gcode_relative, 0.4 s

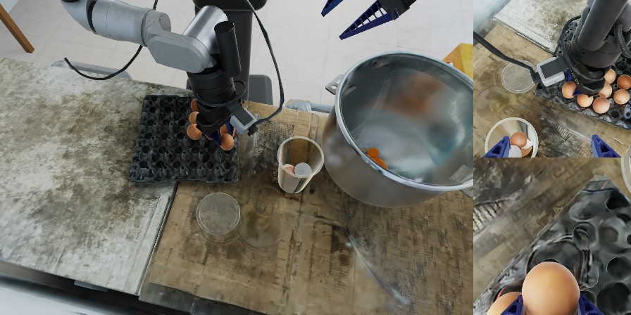R 415 -8 99, 19 19 -96, 70 -72 0, 37. L 391 181 432, 28 -71 -64, -93 -38 0, 58. Camera 820 17 783, -46 0 -89, 0 100 0

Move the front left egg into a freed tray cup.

T1 G91 G1 X0.5 Y0.8 Z-13.0 A0.0 B0.0 C0.0 S30.4
T2 G91 G1 X0.0 Y0.0 Z0.0 A0.0 B0.0 C0.0 S58.4
